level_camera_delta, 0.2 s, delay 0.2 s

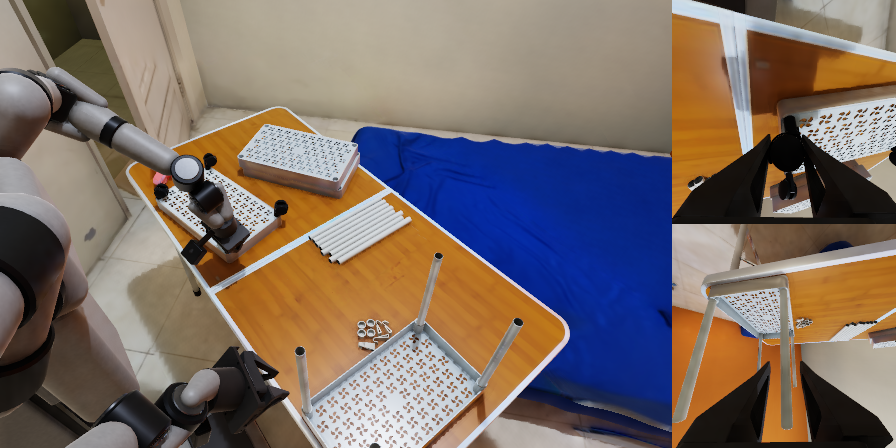R -93 662 276, 60 72 35, -50 -1 86, 36. L -254 799 686, -2 96 27, -72 -21 66, 37. Camera 860, 0 73 69, 100 0 0

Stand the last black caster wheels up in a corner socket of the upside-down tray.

R500500500500500500501 L493500494520500480463
